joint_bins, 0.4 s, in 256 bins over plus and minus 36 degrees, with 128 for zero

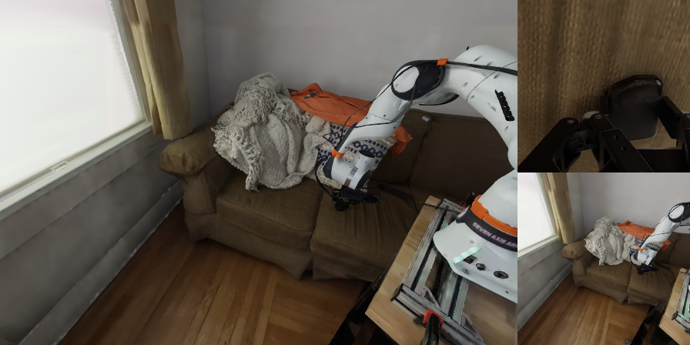R joints -27 71 9 -112 57 193 -29, 213 404 20, 6 5 -100, -60 80 0, 52. Camera -666 166 795, 57 56 -60, 74 -67 6

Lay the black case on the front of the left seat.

193 119 95 136 158 94 158 33
